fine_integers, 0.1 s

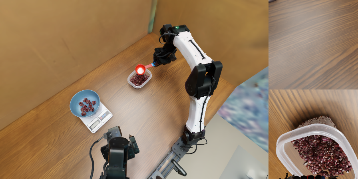R 418 -418 165, 25 18 -95, -91 38 -17, 19. L 225 24 175, 44 -38 -81, -43 -89 18, 88. Camera 152 25 766, 33 -33 -88, -68 -73 1
41823,-41810,16543,-15979,23324,85,1906,22508,2418,17469,26854,-5319,7654,8808

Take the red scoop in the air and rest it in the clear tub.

42070,-42575,15813,-15753,23524,387,1368,22519,2420,17468,26862,-5314,7638,8910
